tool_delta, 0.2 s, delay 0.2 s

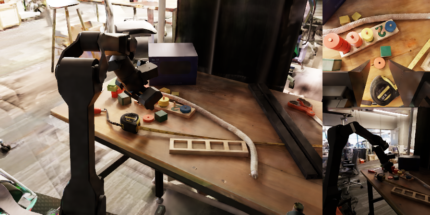R -44 462 829, 39 88 27, 57 -1 -82, 42. Camera 519, 0 50 87, 100 0 0

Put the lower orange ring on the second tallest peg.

R493501511500500500501
